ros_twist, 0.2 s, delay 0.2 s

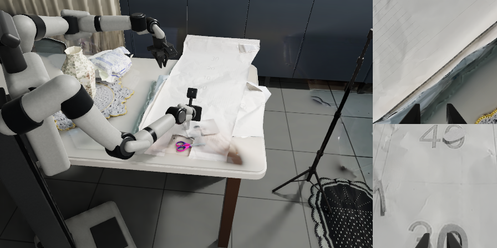R 608 15 33, 54 62 -57, 75 -66 -1, 10. L 541 173 217, 0 -14 -99, -100 -7 1, 17. Camera 23 -939 985, 37 64 -68, 87 -50 0

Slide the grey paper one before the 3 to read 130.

right_twist: {linear: {x: -0.067, y: 0.097, z: 0.033}, angular: {x: -0.17, y: 0.16, z: 0.19}}
right_gripper: {position: 0.023}
left_twist: {linear: {x: 0.000, y: 0.000, z: 0.000}, angular: {x: 0.00, y: 0.00, z: 0.00}}
left_gripper: {position: 0.018}
